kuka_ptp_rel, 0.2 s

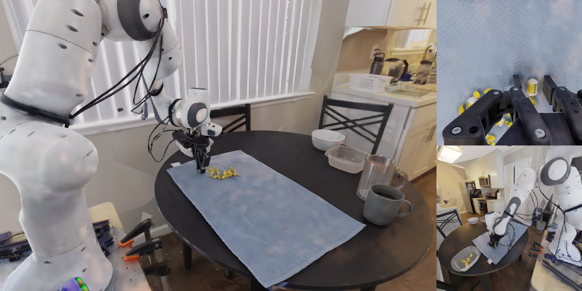R joints 28 29 3 -121 -2 150 36, 494 289 19, 0 -1 -100, 6 100 -1, 31. Camera 58 -499 528, 51 76 -40, 83 -55 0

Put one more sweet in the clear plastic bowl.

PTP_REL {A1 0.04, A2 0.02, A3 -0.05, A4 -0.02, A5 0.06, A6 0.02, A7 -0.06}
GRIP(31.4)
